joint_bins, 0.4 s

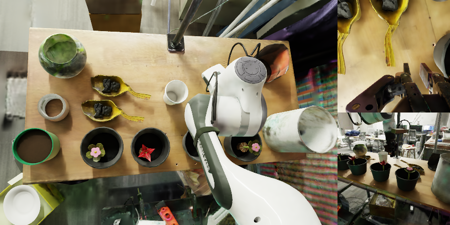R joints 7 13 -15 -113 -8 124 -78, 581 -103 133, -6 -16 -98, -96 27 2, 19. Camera 444 211 842, 16 -21 -97, -2 -98 21

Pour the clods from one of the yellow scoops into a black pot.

119 135 128 136 147 128 110 57
